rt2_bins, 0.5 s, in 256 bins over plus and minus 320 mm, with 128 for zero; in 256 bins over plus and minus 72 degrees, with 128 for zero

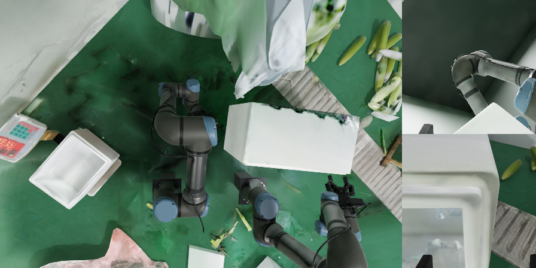R 120 -687 376, 86 -9 -50, -10 -99 1, 87. L 338 -8 369, -62 -44 65, -75 7 -66, 88. Camera 448 199 1441, -9 -11 -99, 2 -99 11

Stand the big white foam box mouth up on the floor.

0 142 126 120 128 128 128 45 128 128 128 128 128 128 0
